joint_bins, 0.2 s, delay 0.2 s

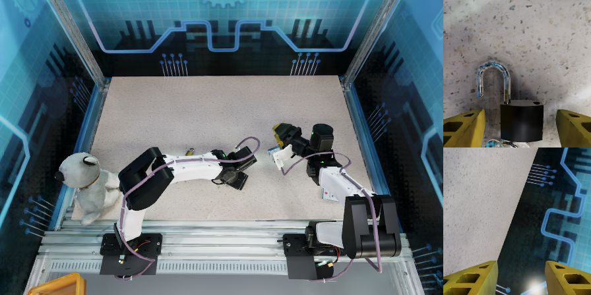R joints 2 72 29 20 -35 -112, 350 -191 164, 73 61 -32, 14 32 94, 34. L joints -59 113 73 -33 -9 -29, 240 -39 15, 29 -15 -95, -48 -88 -1, 54. Camera -177 -7 949, 51 1 -86, 0 -100 -1

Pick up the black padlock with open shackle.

128 128 128 128 128 128 92 128 128 128 128 127 127 137
